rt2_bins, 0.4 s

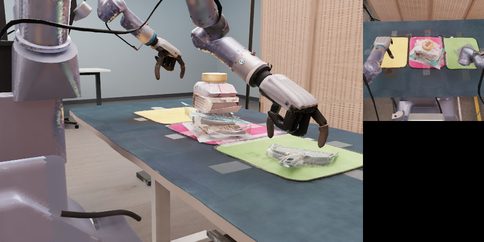R 436 -385 69, 54 18 -83, 31 -95 0, 97, tips -44 66 134, -52 153 134, -60 81 103, -62 71 73, -74 69 56. L 452 224 161, 6 -27 -96, 98 21 0, 97, tips 4 60 143, 14 147 150, 30 78 108, 41 74 87, 54 72 71. Camera -102 -858 246, 48 85 -20, 87 -49 0

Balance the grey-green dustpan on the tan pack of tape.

0 128 128 128 128 128 128 0 128 128 128 128 128 128 128 128 128 128 128 128 128 128 128 123 161 118 122 128 133 0 128 128 128 128 128 128 128 128 128 128 128 128 128 128 128
